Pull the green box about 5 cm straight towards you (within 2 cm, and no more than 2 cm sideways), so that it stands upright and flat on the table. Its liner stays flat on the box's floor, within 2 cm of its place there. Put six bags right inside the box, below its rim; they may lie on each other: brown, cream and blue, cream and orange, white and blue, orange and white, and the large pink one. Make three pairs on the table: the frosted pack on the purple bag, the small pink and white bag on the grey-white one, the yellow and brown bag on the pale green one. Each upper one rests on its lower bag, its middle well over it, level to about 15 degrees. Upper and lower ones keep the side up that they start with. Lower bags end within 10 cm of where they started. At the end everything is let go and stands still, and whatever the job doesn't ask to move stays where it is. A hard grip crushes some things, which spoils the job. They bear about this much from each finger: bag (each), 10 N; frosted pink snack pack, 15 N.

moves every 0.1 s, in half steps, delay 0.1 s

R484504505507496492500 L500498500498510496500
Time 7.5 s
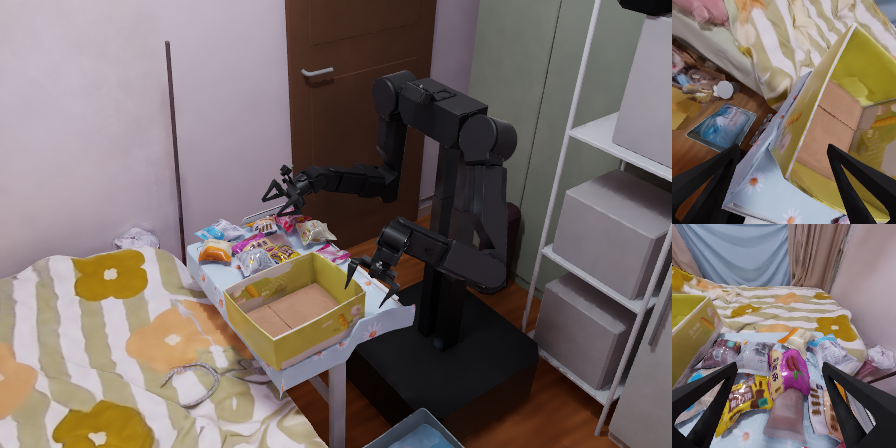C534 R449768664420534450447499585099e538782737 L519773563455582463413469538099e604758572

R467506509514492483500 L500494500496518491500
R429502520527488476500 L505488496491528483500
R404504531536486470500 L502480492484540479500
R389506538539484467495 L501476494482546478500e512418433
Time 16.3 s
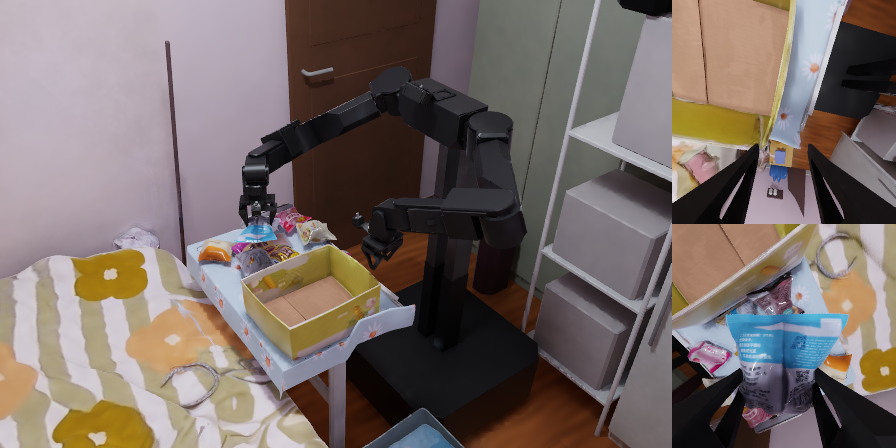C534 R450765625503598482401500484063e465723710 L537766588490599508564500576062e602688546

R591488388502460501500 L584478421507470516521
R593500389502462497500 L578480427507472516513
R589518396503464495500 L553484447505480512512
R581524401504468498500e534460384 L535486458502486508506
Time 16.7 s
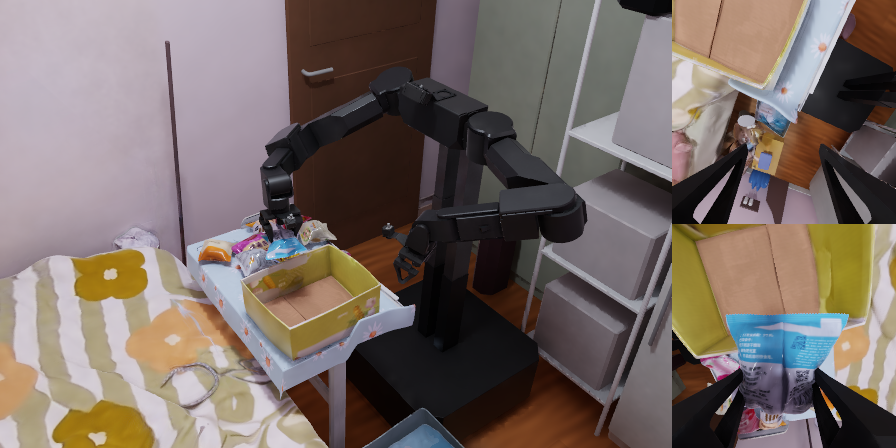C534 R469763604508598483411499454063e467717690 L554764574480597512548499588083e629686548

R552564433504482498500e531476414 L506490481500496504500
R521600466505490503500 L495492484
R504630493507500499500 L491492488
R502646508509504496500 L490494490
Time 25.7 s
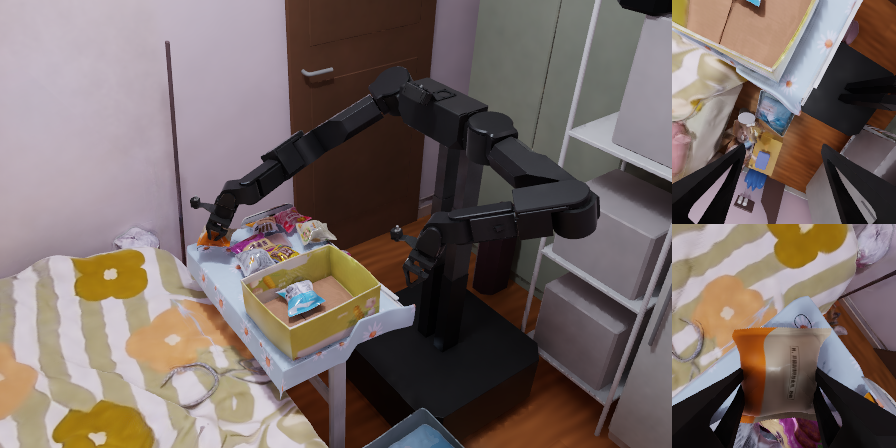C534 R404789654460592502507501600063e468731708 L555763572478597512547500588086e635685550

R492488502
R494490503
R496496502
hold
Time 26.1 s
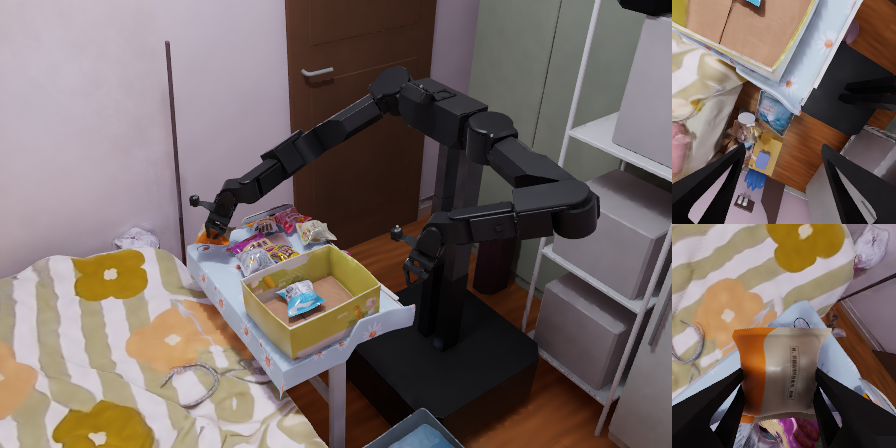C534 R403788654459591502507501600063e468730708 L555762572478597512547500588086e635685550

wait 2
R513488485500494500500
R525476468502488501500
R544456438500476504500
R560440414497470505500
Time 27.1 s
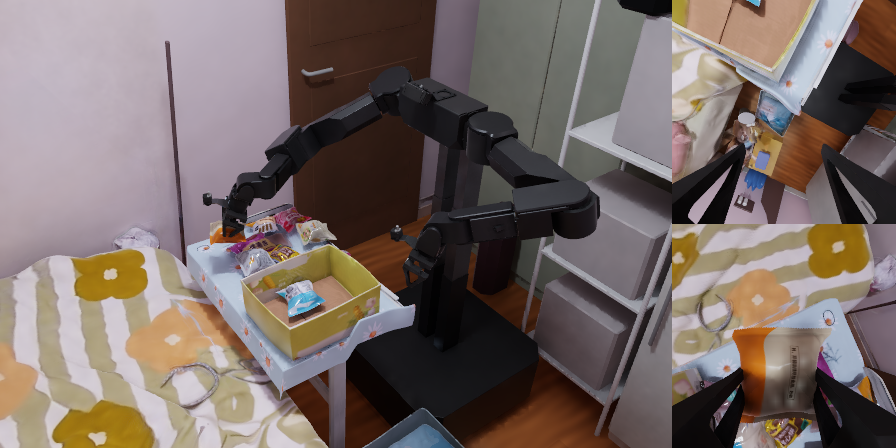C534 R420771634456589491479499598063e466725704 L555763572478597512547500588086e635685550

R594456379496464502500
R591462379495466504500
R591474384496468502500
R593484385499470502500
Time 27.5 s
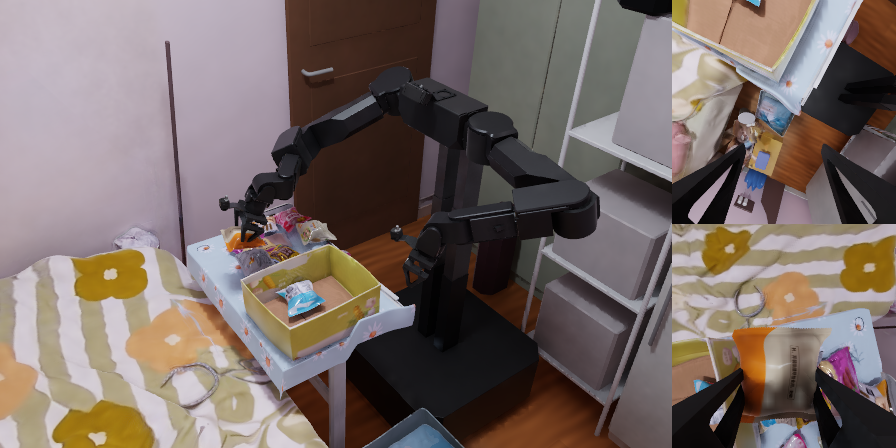C534 R436764612457588480458500591063e468722692 L555762572478597512547500588086e635685550

R591490384499474502500
R588498385499476502500
R576516398501480503500
R569530406501482503500
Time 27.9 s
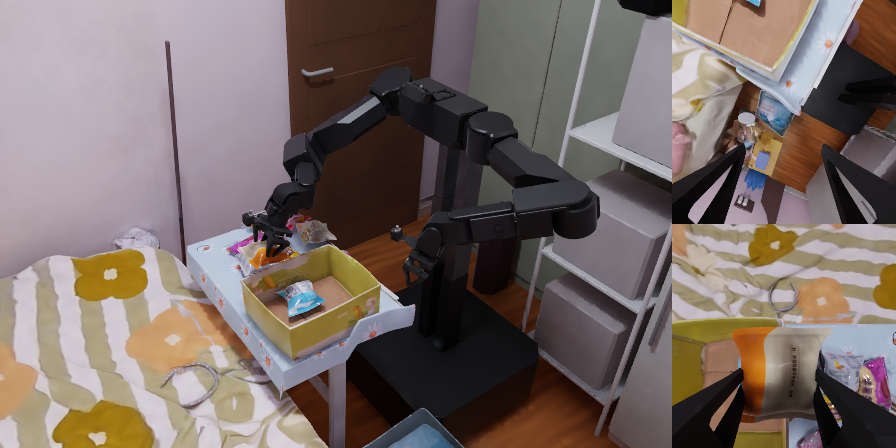C534 R454763589460587470441500581063e474722677 L555763572478597512547500588086e635685550

R545576441503490499500
R526616471504496498500
R514650503507504492500
R505648516507508492500
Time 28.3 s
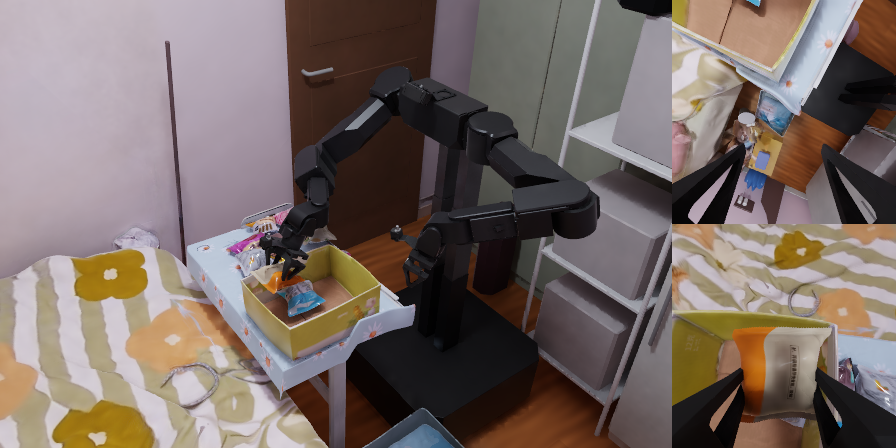C534 R460778580458585467435498576063e482728669 L555763572478597512547500588086e635685550

R505606512504506493500
R516576504502504492500
R516556500499502493500
R514552503502504492500
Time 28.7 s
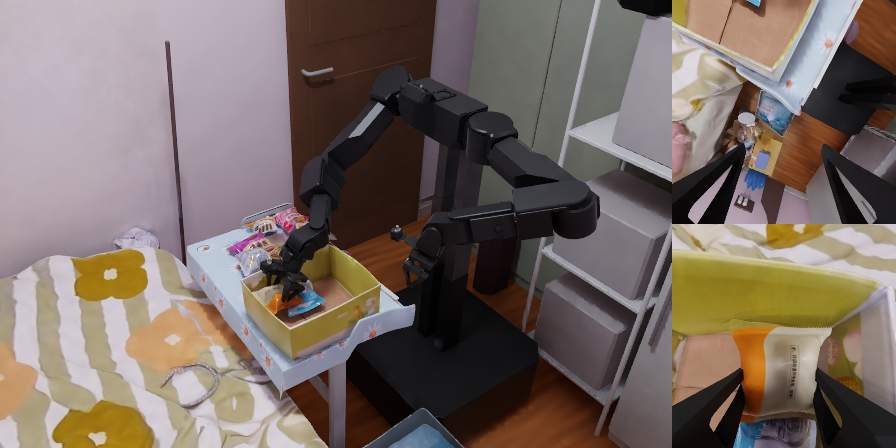C534 R460793581458585468436497577063e487736669 L555762572478597512547500588086e635685550

R511538504502504492500
R513522501501502494500
R510514499498502495500
R510512499
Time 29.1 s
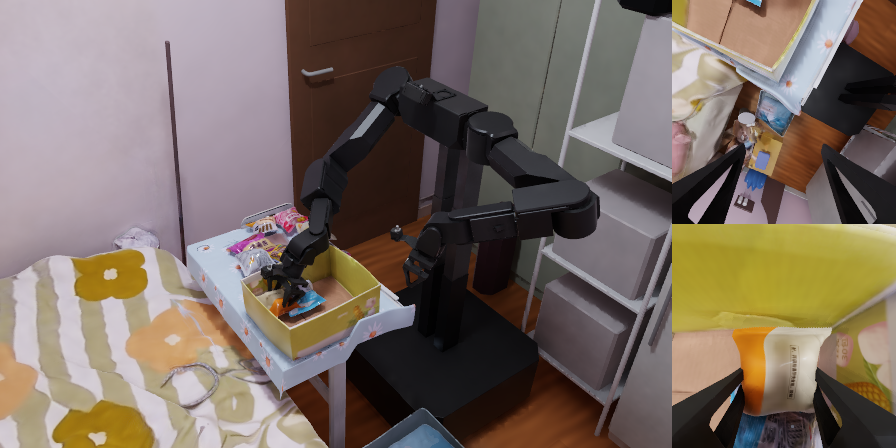C534 R460796582458585469436497577063e488737668 L555762572478597512547500588086e635685550

R511514501501502494500
R512514502501502494500
R510510499
R507506499
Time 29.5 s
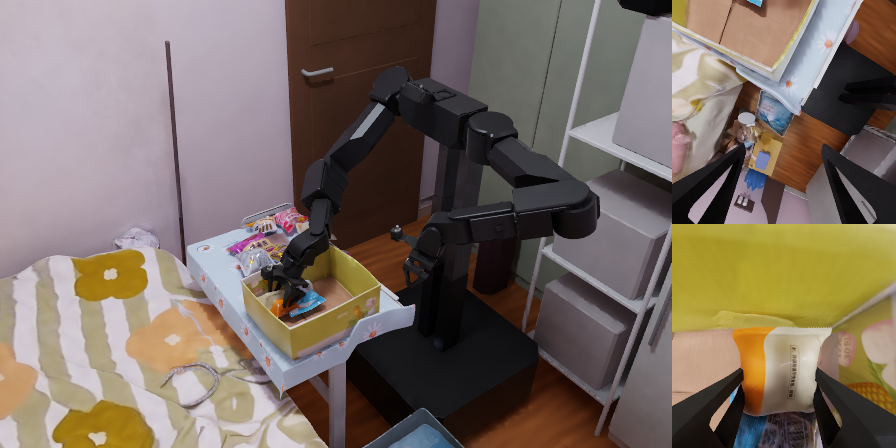C534 R461797582459586469437498578063e488738668 L555762572478597512547500588086e635685550

hold
hold
hold
R500500500500500500522
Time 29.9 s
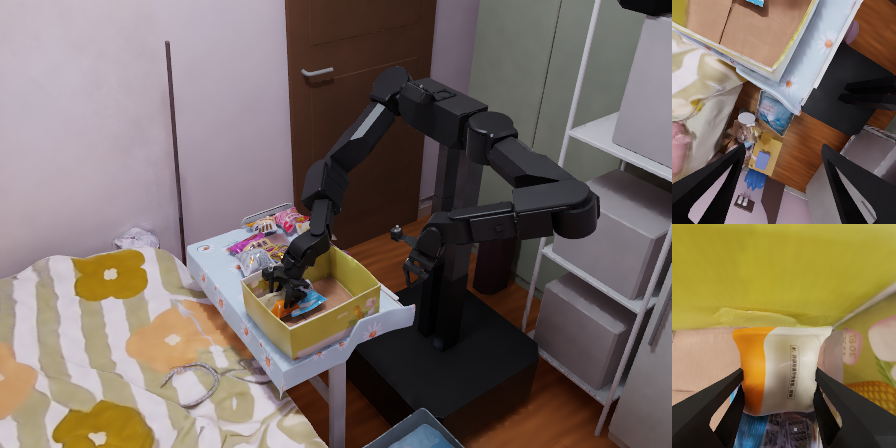C534 R461798582460586469437499578063e489738668 L555762572478597512547500588086e635685550

R500500500500500500522
R494480499500500500514
R488458498
R485420494
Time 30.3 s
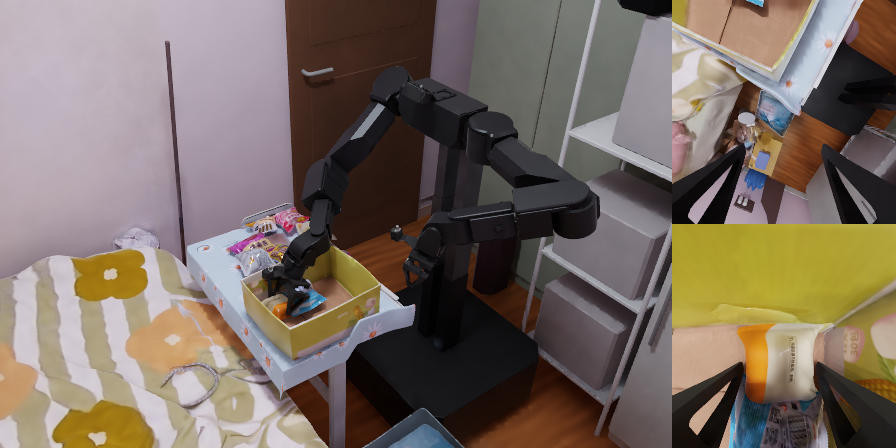C534 R462798582462588471437499578085e487736668 L555762572478597512547500588086e635685550

R485382487495498504500
R483366493493490508500
R489370503495482509500
R486408524498464508500
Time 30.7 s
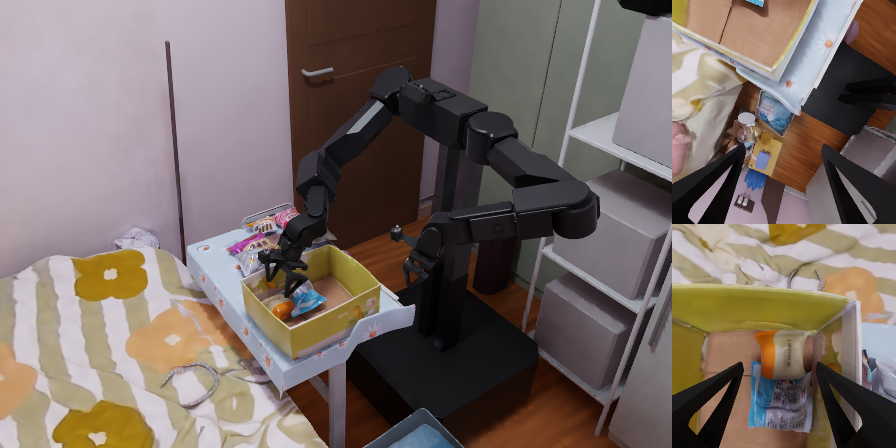C534 R461777582465588469435501576085e481729673 L555762572478597512547500588086e635685550

R479438537498450508500
R473472556502446505500
R473486560502442505500
R474486559502442505500
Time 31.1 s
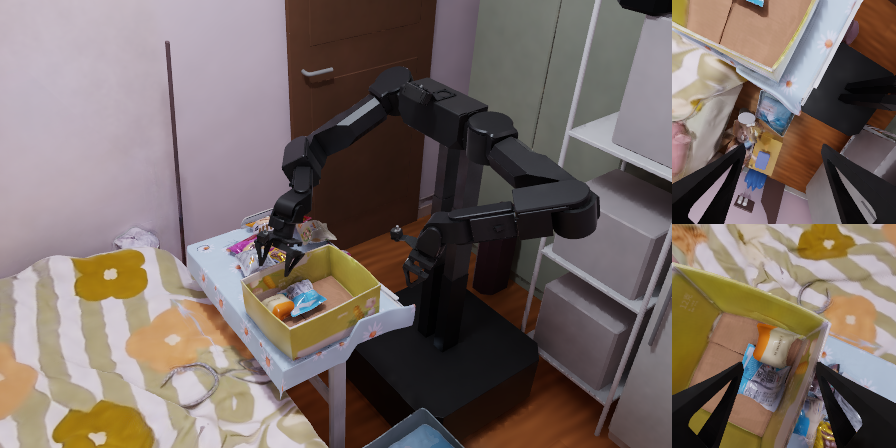C534 R458771590480588457410501544085e471724687 L555762572478597512547500588086e635685550

R469486558502444505500
R467488557502444504500e473472563
R462494559504444505500e480470551
R451496562503450502500
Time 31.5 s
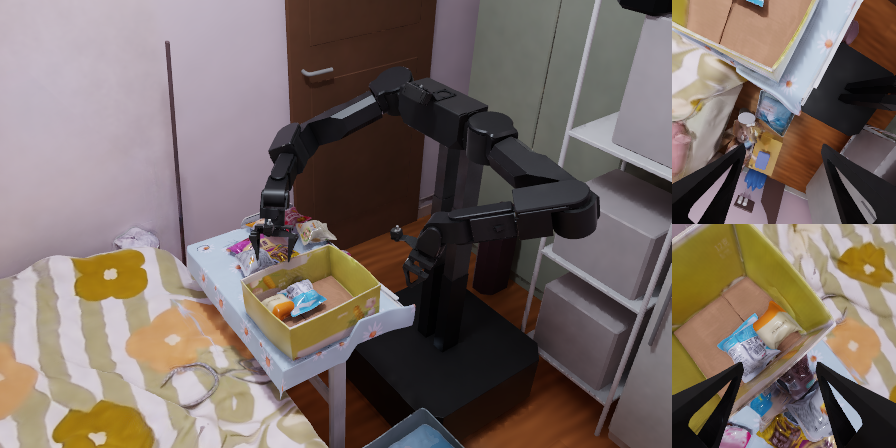C534 R458770600502588453400500496085e465718699 L555762572478597512547500588086e635685550

R443492564503454502500
R441498563504454505500
R448510563507452504500
R450536556507460504500
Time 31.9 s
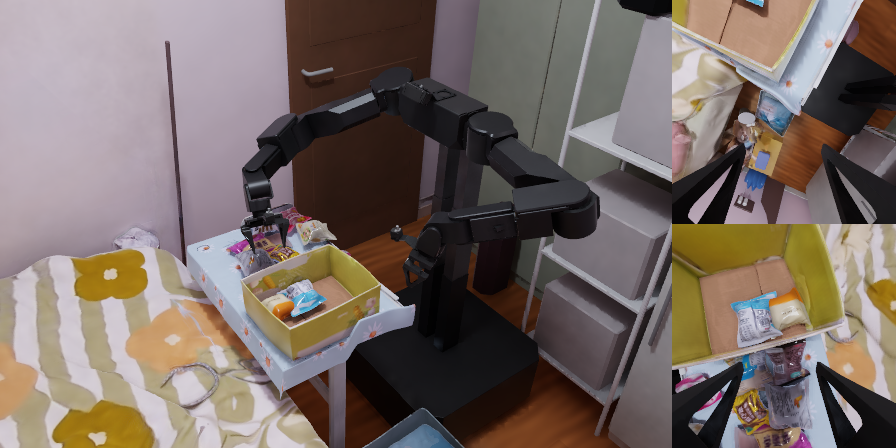C534 R453769612522588457411501455085e463713701 L555762572478597512547500588086e635685550

R451554546506470506500
R476584521506484501500
R487600506
R497588505504504500500
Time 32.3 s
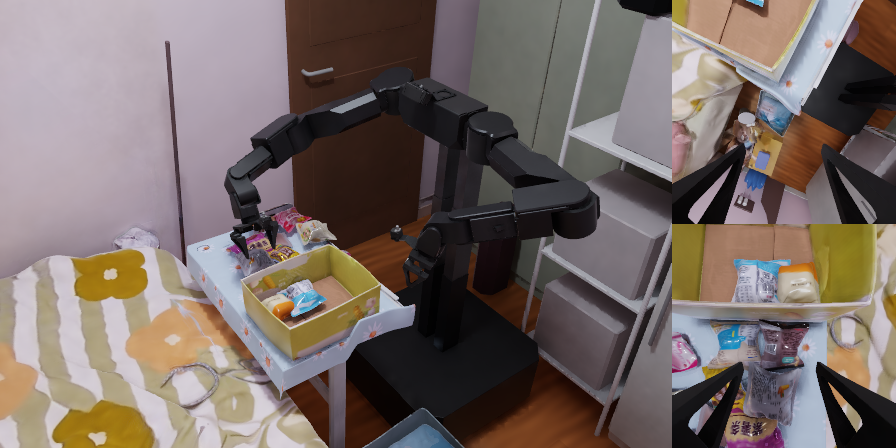C534 R446782615526588460418498442085e464712695 L555762572478597512547500588086e635685550

R502576513507502499500
R496536511
R494512506505500503500
R496500502
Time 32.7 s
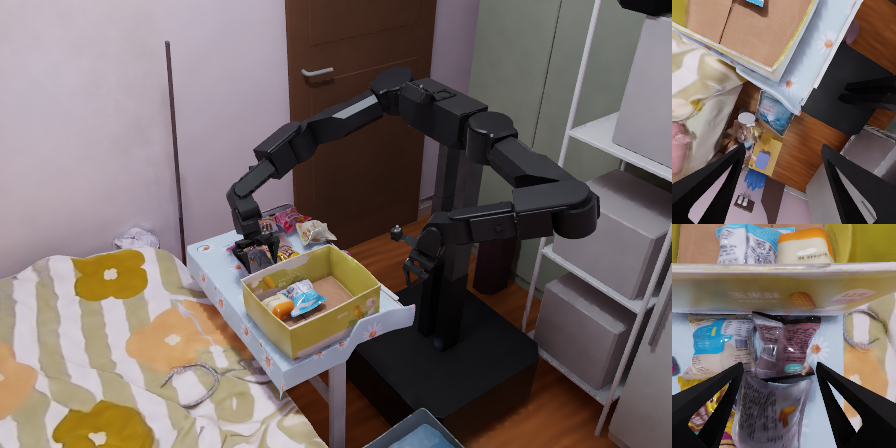C534 R447792617527588462418500443085e466715691 L555762572478597512547500588086e635685550

R495500504
R496500502
R495500504
R496500502
hold
R496496500
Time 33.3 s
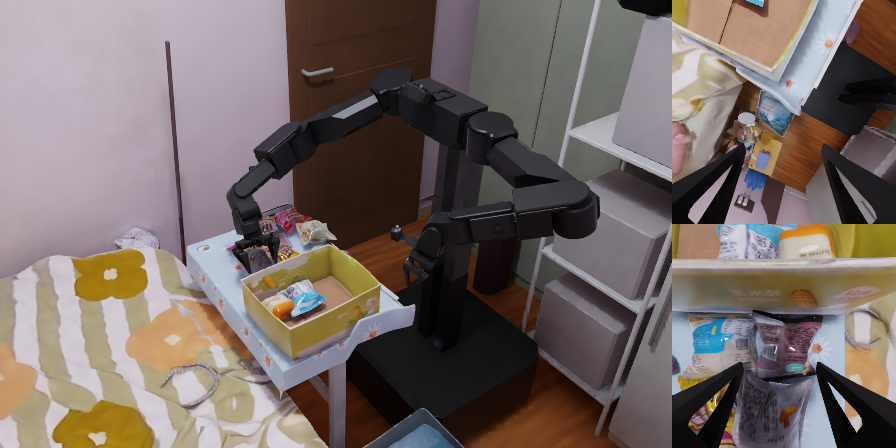C534 R447792618527589463418501443085e466715690 L555762572478597512547500588086e635685550

R497496498
R498496499
hold
hold
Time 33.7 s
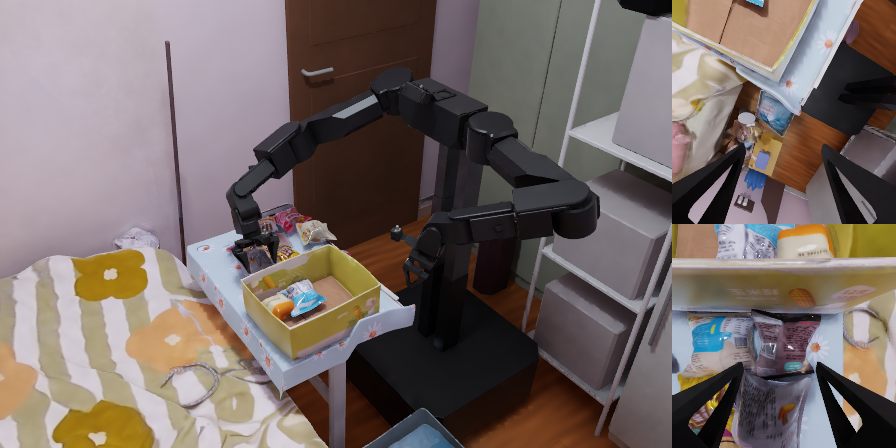C534 R447792618526589463418500443085e467715690 L555762572478597512547500588086e635685550

hold
R506514490
R509526480
R506544485
R502554497
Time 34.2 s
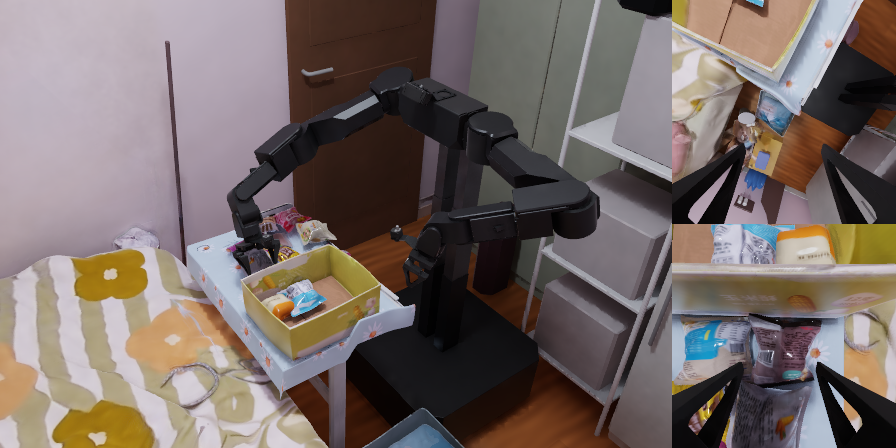C534 R449795614527588462419499441085e468715685 L555762572478597512547500588086e635685550

R493554512
R492548514
R498534512503502499496
R503524511
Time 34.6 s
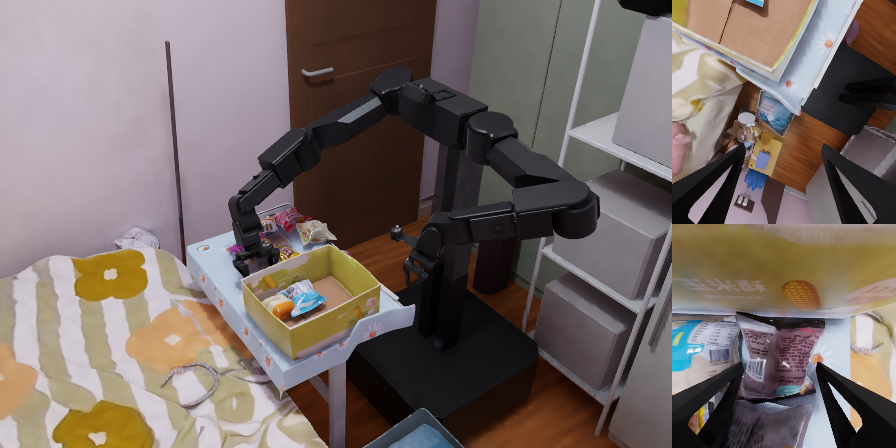C534 R448801614526588462419499442084e471716679 L555762572478597512547500588086e635685550

R500514512503502499495
R501512510503502499495
R502512508501502498495
R503510506501502498495
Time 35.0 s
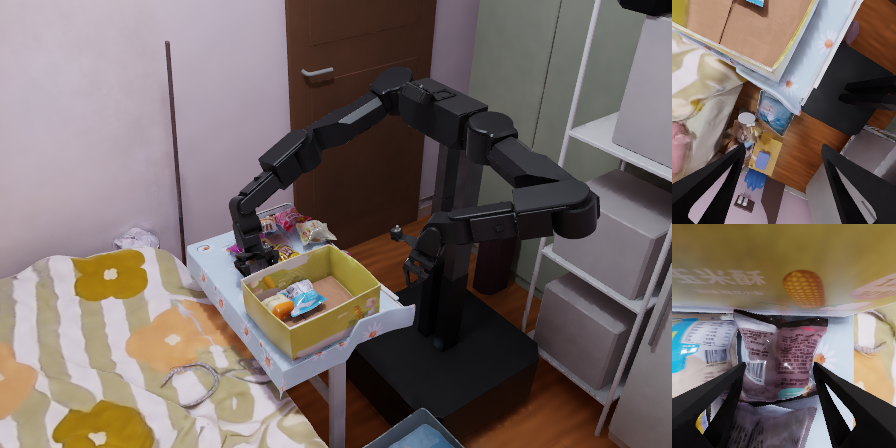C534 R448802614526589462419499442076e472716678 L555762572478597512547500588086e635685550

R502508505501502498495
R502502501499500497495
R498502503500500500495
R493502505503500502495
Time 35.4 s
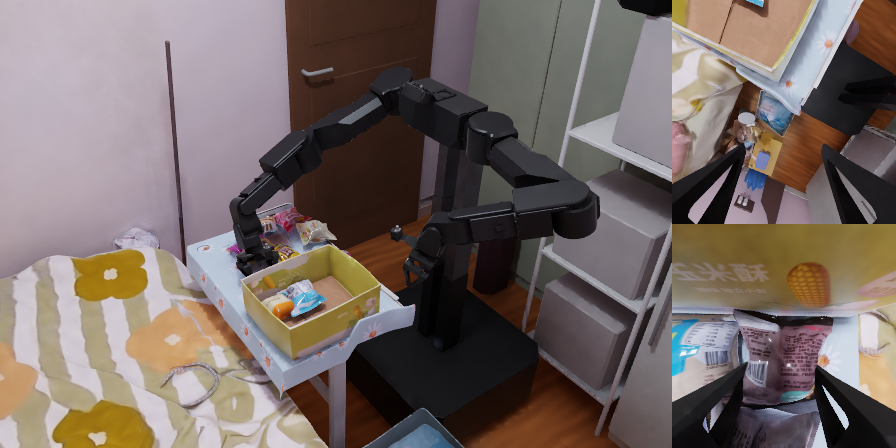C534 R447803615526589462418500443068e472717678 L555762572478597512547500588086e635685550

R498482496500500500495
R488468498502500504495e491484508
R501436487495498497500
R492414491
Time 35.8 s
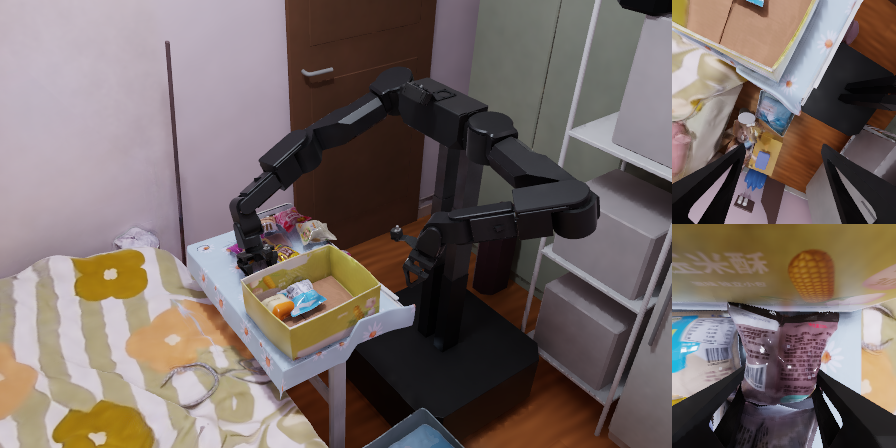C534 R448801616525591466418502443063e471716680 L555762572478597512547500588086e635685550

R494414487489498499500
R502428488491496500500
R511458488494494499500
R507476488492496498500
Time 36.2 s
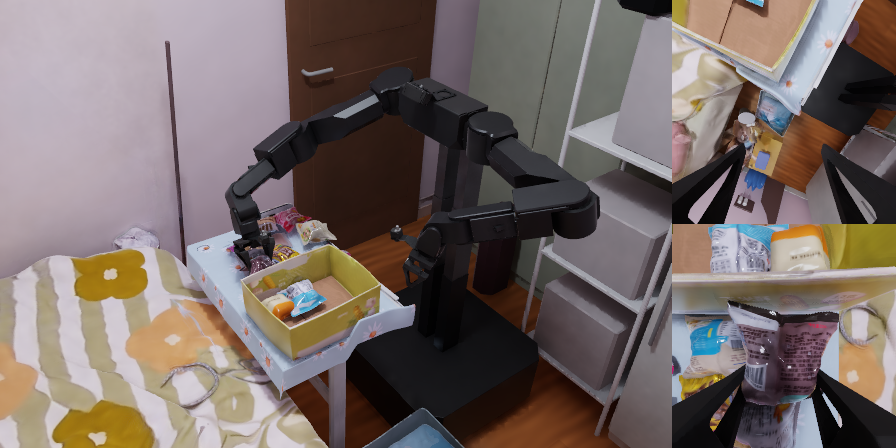C534 R447789616526590465418501443063e467713687 L555762572478597512547500588086e635685550

R501484489
R499486493
R499486493
R499486493
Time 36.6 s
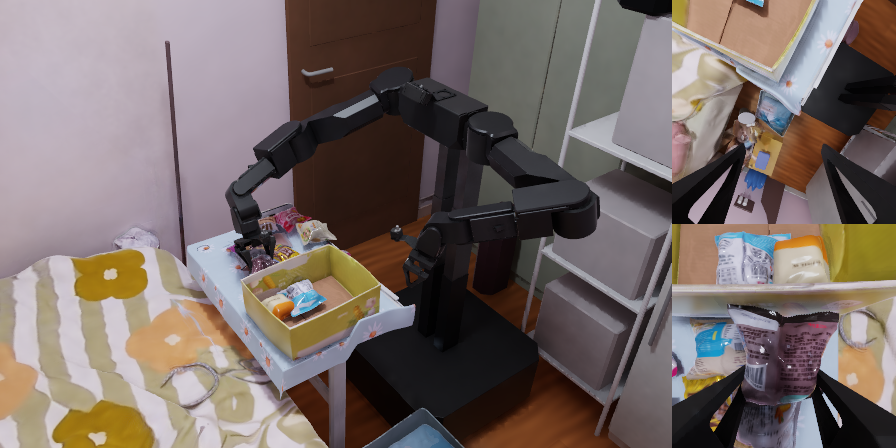C534 R447789615526589464418501443063e467713687 L555762572478597512547500588086e635685550

R498488495
R499492497
hold
hold
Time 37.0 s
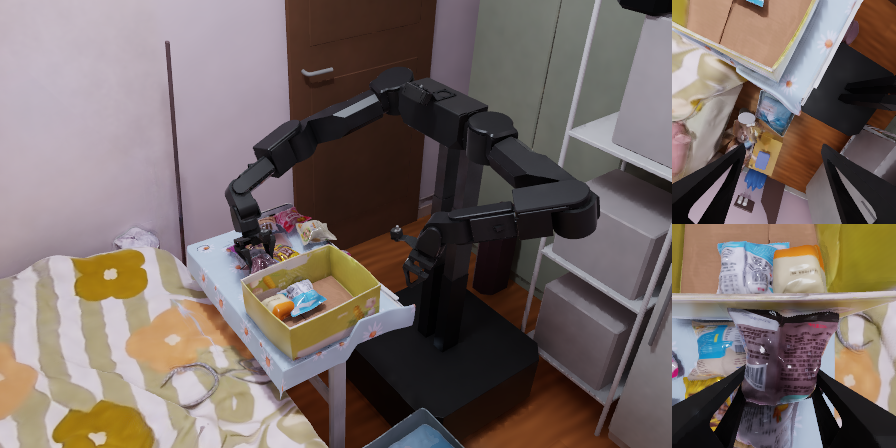C534 R447788614526589463418500443063e466712688 L555762572478597512547500588086e635685550

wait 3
R500474500
R500448500
R501402494
R504374489
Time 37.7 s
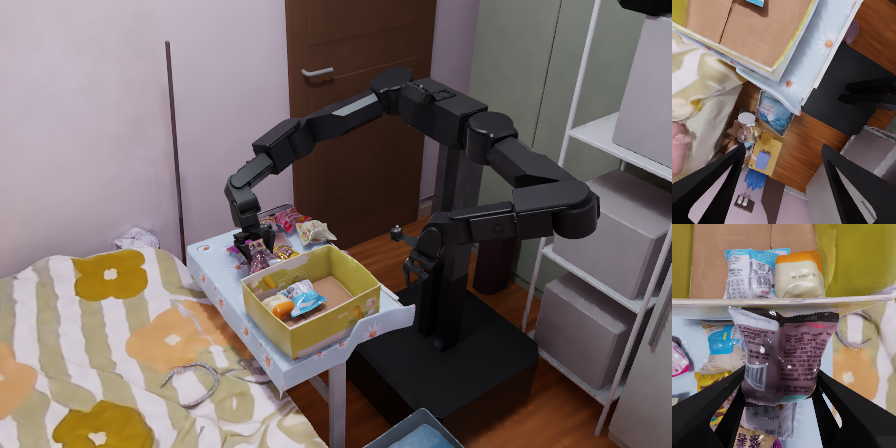C534 R447779615527589464417502444063e465710691 L555762572478597512547500588086e635685550

R536398461496500502500
R570434434496504502500
R610478415498500499500
R628506407501498498500
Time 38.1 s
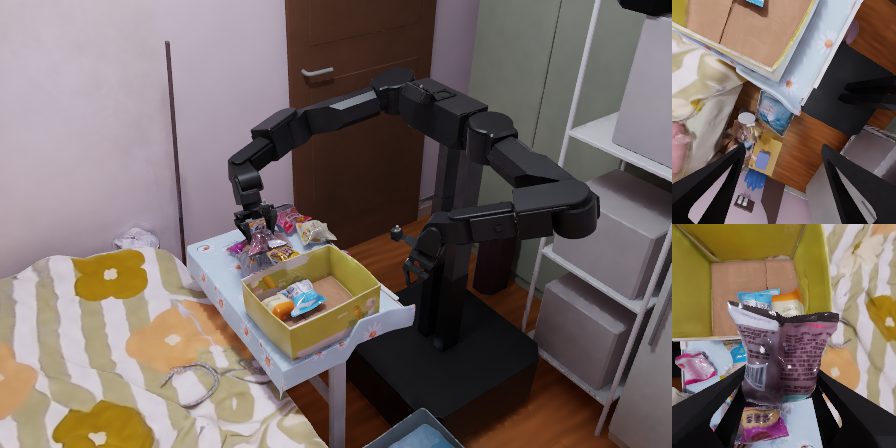C534 R453760605521589459413498451063e464706693 L555762572478597512547500588086e635685550

R644518400502498497500
R644518400500500496500e537550427
R637518405500500496500e543552423
R631518402498504495500
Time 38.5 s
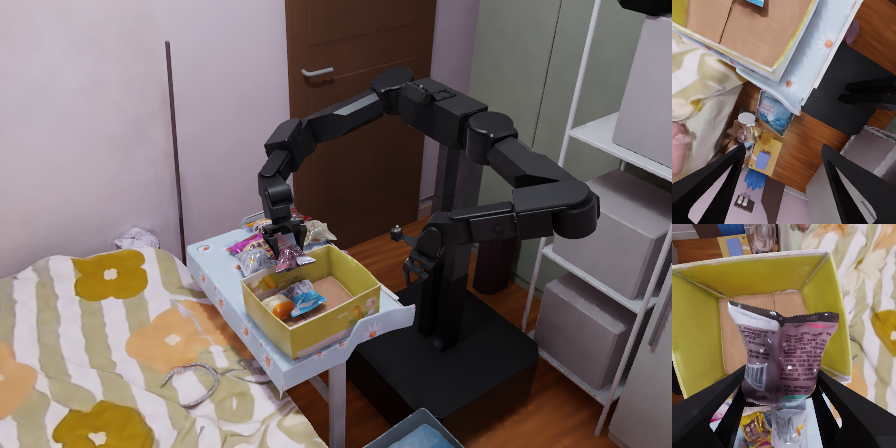C534 R477762585520589459411499455063e469711682 L555762572478597512547500588086e635685550

R599556427
R571594453499498497500
R528642488506504497500
R501664510510506499500
